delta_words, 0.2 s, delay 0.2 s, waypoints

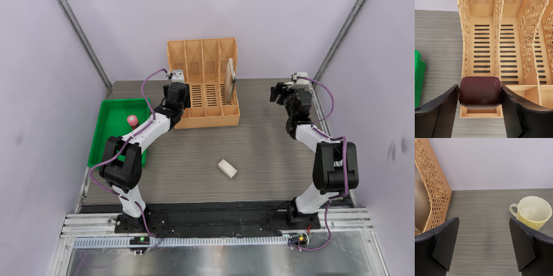R 314 746 682, -8 6 100, 99 9 7, 69. L -131 779 659, -7 42 91, 100 1 7, 52. Camera 972, -1 86 50, 100 1 0

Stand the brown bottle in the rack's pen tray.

R right 1 up 1 away 1 tipaway 0 open 1 L down 15 near 1 tipnear 1 close 41
